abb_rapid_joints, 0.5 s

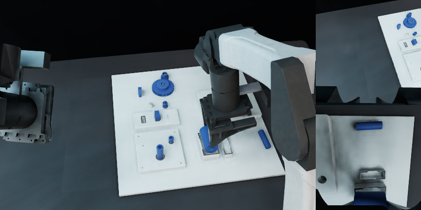R joints 9 111 85 -71 8 100, 333 -182 59, -10 -16 -98, -100 3 9, 54. L joints -16 73 67 -46 0 0, 297 169 178, 59 -16 -79, -26 -97 0, 30. Camera -112 -3 708, 64 -9 -76, -15 -99 -2
T_ROB_R: MoveAbsJ [8.5,111.1,85.3,-71.1,8.3,100.4], vmax, fine, tool0;
T_ROB_R: g_MoveTo 54.4;
T_ROB_L: MoveAbsJ [-15.6,73.1,67.0,-46.0,0.0,-0.1], vmax, fine, tool0;
T_ROB_L: g_MoveTo 29.7;

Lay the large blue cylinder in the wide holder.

T_ROB_R: MoveAbsJ [8.5,111.4,85.1,-70.8,8.3,100.3], vmax, fine, tool0;
T_ROB_R: g_MoveTo 43.0;
T_ROB_L: g_MoveTo 29.6;
